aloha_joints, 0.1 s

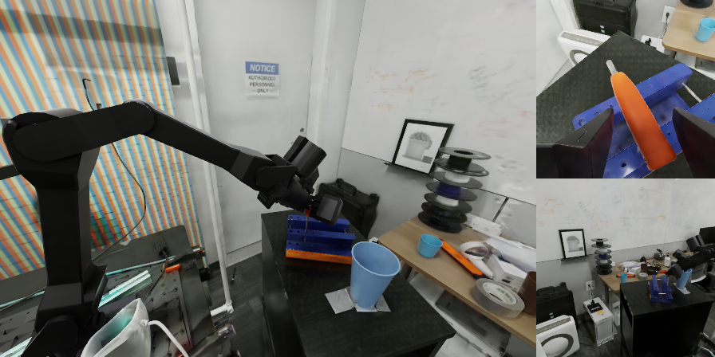R joints -5 107 74 -10 -22 -18, 505 19 169, 71 30 -63, 39 -92 -1, 44. Camera 200 -313 453, 43 80 -42, 88 -48 -1
[-0.089, 1.859, 1.286, -0.169, -0.377, -0.316, 0.51]

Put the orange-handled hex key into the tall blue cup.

[-0.089, 1.864, 1.292, -0.178, -0.379, -0.314, 0.00]
